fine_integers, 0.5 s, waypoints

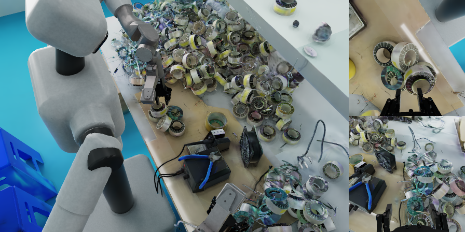R 263 -443 257, 76 30 -58, 37 -93 0, 70. L 281 90 108, 7 -16 -99, -82 55 -15, 31. Camera 18 -611 1018, 25 54 -80, 91 -41 0
26347,-44287,25734,-26008,-5010,-13379,7020,28063,8970,10795,14605,-27554,2685,3053

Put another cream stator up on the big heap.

26347,-44287,25734,-26008,-5010,-13379,7020,28253,8599,7877,14587,-27546,2627,3126
